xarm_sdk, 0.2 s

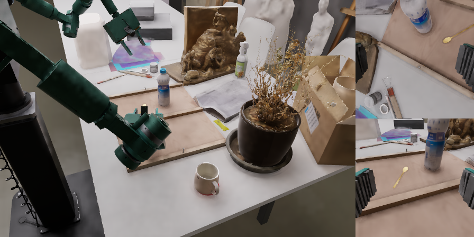R 422 -15 135, 37 90 -24, 93 -38 0, 80. L 482 301 292, 41 -26 -87, -87 -40 -29, 80. Camera 178 -921 806, 32 73 -60, 92 -39 1
right.set_servo_cartesian([422.4, -14.7, 135.3, 179.2, -76.1, 68.7])
right.set_gripper_position(850)
left.set_servo_cartesian([482.2, 301.1, 292.5, -161.5, -23.2, -73.0])
left.set_gripper_position(850)

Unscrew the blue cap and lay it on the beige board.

right.set_servo_cartesian([424.5, -16.5, 134.2, 179.3, -76.1, 68.5])
left.set_servo_cartesian([498.1, 279.5, 289.9, -163.8, -18.4, -78.6])
